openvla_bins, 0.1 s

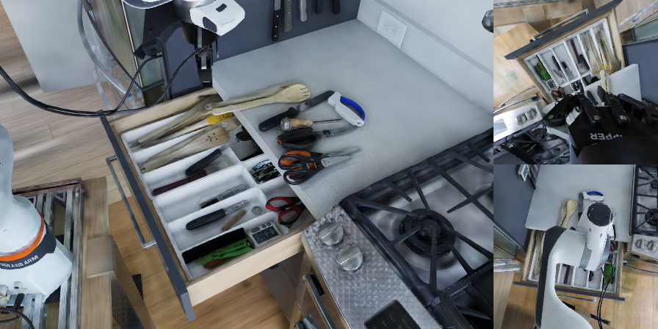R -87 -193 896, 1 54 84, -8 -84 54, 38. Camera 798, 0 -66 -75

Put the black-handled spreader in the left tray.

136 129 137 127 125 124 111
